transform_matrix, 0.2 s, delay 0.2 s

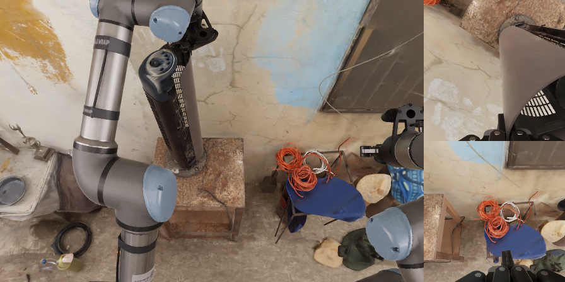R 371 -419 523, 48 -1 -88, 0 -100 1, 1. L 690 87 586, 21 10 -97, -53 85 -3, 5. Camera -15 -14 1212, 52 3 -85, 2 -100 -2
right matrix: 0.878 0.001 0.478 0.371 0.005 -1.000 -0.008 -0.419 0.478 0.010 -0.878 0.523; gripper: 0.001
left matrix: -0.820 -0.534 0.209 0.690 -0.526 0.845 0.096 0.087 -0.228 -0.031 -0.973 0.586; gripper: 0.005

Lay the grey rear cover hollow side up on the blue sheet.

right matrix: 0.878 0.001 0.480 0.371 0.005 -1.000 -0.008 -0.419 0.480 0.010 -0.877 0.523
left matrix: -0.810 -0.521 0.271 0.697 -0.530 0.847 0.044 0.063 -0.252 -0.108 -0.962 0.592; gripper: 0.000
